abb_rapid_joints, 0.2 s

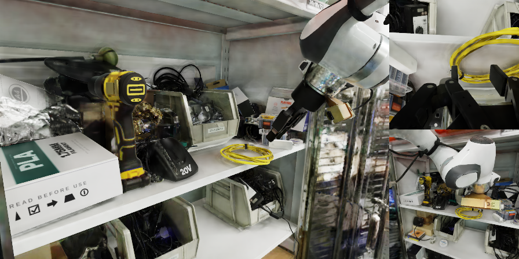R joints 8 2 -17 -119 34 147 -55, 668 -65 381, 53 22 -82, -37 93 1, 44. Camera 165 446 536, 87 -45 -20, -46 -89 2
MoveAbsJ [8.1,2.0,-16.8,-118.9,33.9,147.5,-55.3], vmax, fine, tool0;
g_MoveTo 44.1;

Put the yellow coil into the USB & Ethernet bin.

MoveAbsJ [7.6,4.5,-17.0,-115.4,37.2,146.9,-59.2], vmax, fine, tool0;
g_MoveTo 43.6;
